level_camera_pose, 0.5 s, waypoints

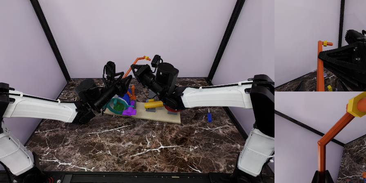R -22 310 537, -62 -11 78, 28 89 35, 9. L -58 335 506, 62 -20 76, 77 -2 -63, 48. Camera 634, -1 65 76, 100 2 0
R494577384438489578528589535009 L485584377562480576577498437048

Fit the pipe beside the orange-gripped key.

R494577384438489578528589535000 L485584377561480576578498437000
